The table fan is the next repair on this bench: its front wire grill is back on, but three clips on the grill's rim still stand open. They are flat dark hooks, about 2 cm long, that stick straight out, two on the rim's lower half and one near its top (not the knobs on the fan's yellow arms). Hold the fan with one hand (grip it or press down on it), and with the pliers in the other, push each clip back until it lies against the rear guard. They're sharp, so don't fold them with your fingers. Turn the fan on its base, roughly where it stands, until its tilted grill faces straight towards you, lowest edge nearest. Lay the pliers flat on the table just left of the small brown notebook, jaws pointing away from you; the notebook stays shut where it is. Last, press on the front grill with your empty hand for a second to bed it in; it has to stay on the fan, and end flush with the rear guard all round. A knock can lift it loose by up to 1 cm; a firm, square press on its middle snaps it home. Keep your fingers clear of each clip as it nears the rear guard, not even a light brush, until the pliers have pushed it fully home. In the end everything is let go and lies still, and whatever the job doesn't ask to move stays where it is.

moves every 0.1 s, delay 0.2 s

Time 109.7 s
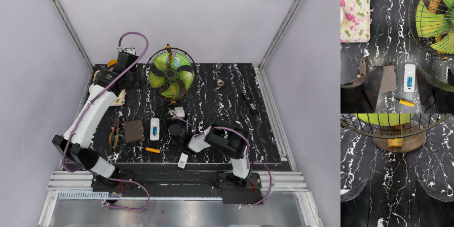C559 R502715380492509599600502508069 L458661388499566575600495505056

R505504492499500496500
R504503495499500497500
R503503498499500497500
R502503500
R501502500
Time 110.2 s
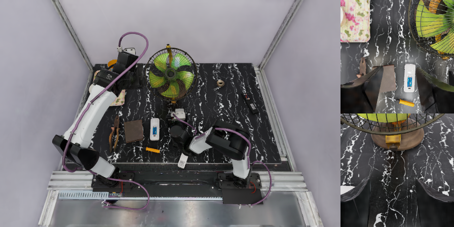C559 R503715378492509599600500508069 L458661388499566575600495505056

hold
hold
hold
hold
hold
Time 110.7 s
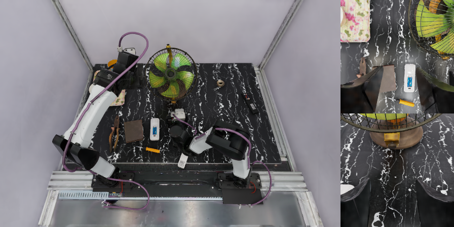C559 R504716378493510599600499507069 L458662388499566575600495505056

hold
hold
hold
hold
hold
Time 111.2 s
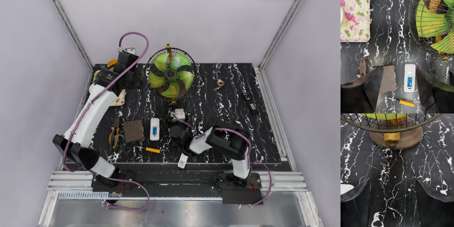C559 R504716378493510599600498507069 L458662388499567575600495505056

hold
hold
hold
hold
hold
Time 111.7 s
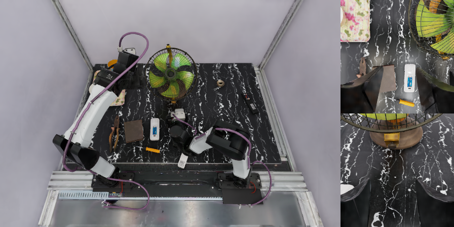C559 R504716378493510599600498507069 L458662388499567575600495505056

hold
hold
hold
hold
hold
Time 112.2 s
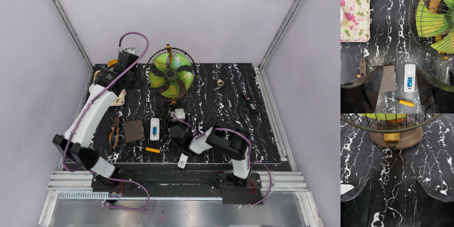C559 R504716378493510599600498507069 L458662388499567575600495505056

done
